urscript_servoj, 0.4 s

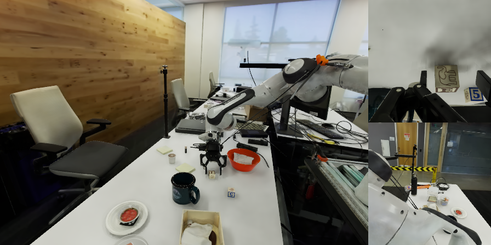R joints -64 82 40 -72 -14 109 -132, 520 -227 17, -12 69 -71, -99 -17 0, 68. Camera 474 556 564, 24 -91 -33, -97 -25 1
servoj([-1.1238, 1.4355, 0.6995, -1.2522, -0.2508, 1.9022, -2.3085])
rq_move(59)

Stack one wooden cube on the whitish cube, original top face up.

servoj([-1.1294, 1.4272, 0.7003, -1.2687, -0.2509, 1.9074, -2.3076])
rq_move(58)
